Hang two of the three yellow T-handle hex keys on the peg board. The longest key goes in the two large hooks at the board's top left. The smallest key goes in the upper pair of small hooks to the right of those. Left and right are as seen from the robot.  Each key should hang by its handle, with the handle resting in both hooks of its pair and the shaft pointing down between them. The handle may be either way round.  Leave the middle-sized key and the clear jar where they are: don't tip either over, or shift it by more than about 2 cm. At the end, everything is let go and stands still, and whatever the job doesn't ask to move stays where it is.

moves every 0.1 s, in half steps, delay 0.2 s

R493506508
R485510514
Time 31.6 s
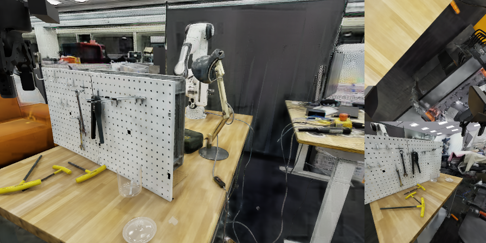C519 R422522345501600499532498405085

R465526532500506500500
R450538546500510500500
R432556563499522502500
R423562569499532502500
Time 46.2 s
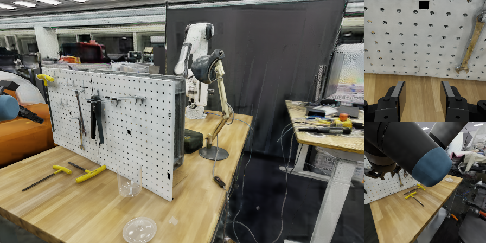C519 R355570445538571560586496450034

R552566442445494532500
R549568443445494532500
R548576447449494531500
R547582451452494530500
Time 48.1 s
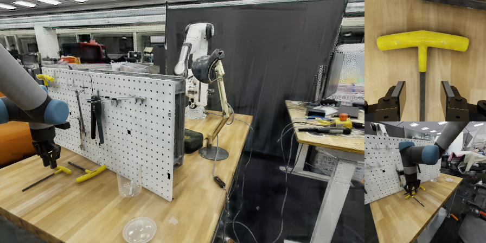C519 R373608422500600500591500458034

R499538497
R500526500
R500520500
R500510500
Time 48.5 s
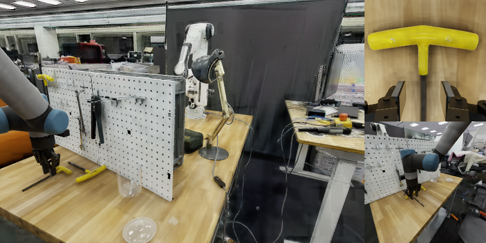C519 R372616421500600500591500458034

R498506499
hold
hold
hold
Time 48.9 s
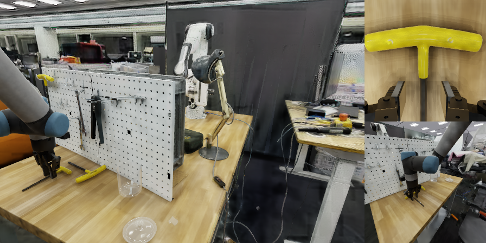C519 R372618421500600500591500458034

hold
R500500500500500500466
R500500500500500500466
R500500500500500500467
R500500500500500500482
R500500500500500500493
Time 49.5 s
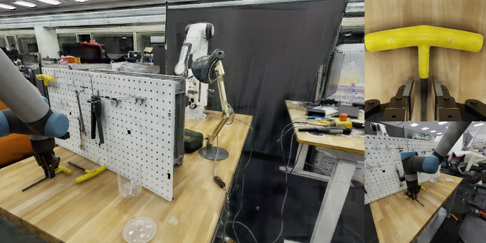C519 R372618421500600500591500458013

R500500500500500500493
R500500500500500500493
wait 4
R500488500
R500474500
R499440502
R498414506
R497386516515504493493
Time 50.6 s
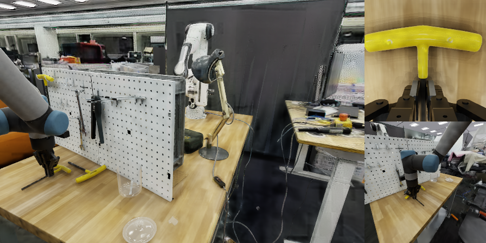C519 R372616421500600500591500458007

R496376524529506485493
R496380530545506473493
R495390532552506467493
R495402534559506463493
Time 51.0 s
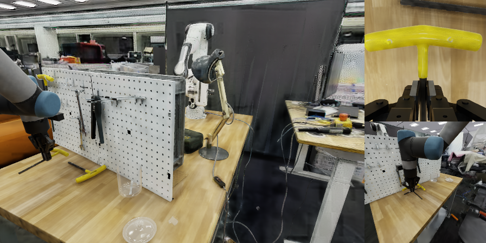C519 R372599423504600507590499456007

R494402536559506463493
R493406540561506466493
R492406542561506466493
R491412544561504466493
